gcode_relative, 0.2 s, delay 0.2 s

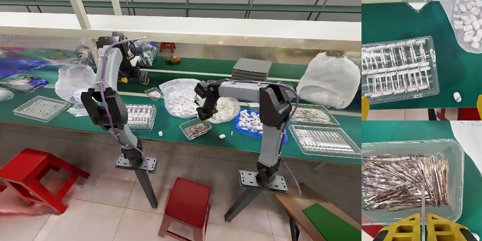R 274 -9 104, 17 15 -97, 58 -81 -3, 2. L 280 356 313, 50 0 -86, -1 -100 -1, 93. Camera -344 25 692, 70 11 -70, 15 -99 0

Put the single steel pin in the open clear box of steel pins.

T1 G91 G1 X-0.3 Y0.2 Z-13.9 A-0.2 B0.1 C0.6 S0.0
